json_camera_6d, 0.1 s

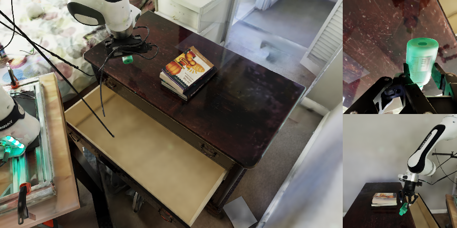R -186 -253 964, -7 23 97, -97 23 -12, 38. Camera 771, 0 -56 -83
{"arm": {"position": [-0.186, -0.253, 0.964], "rotation": [0.253, 0.945, -0.206, -0.965, 0.231, -0.124], "gripper": 0.038}}

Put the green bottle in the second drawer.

{"arm": {"position": [-0.208, -0.257, 0.941], "rotation": [0.233, 0.953, -0.195, -0.968, 0.208, -0.142], "gripper": 0.000}}
